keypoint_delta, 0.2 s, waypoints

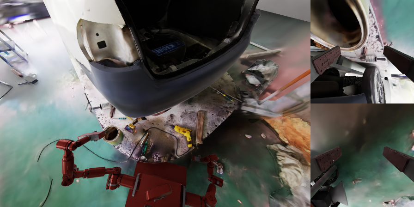R 486 1400 94, -2 100 3, 98 2 -20, 94. L -492 902 293, 2 82 57, -99 9 -10, 94. Base. Head 28 24. Camera 1093, 0 84 55, 100 1 0

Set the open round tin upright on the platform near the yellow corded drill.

R500500500500500500500500500 L504498484489501487489513492 B500500500
